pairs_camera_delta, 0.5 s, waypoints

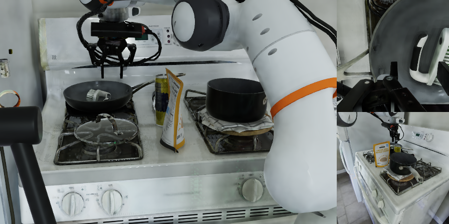R -166 -110 1288, -6 89 45, -99 0 -15, 47. Camera 494, 0 -93 -36

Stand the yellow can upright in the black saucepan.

position x=+95 y=-32 z=-48 rotation rx=-3.7 ry=+0.4 rz=-2.5 grip=+37
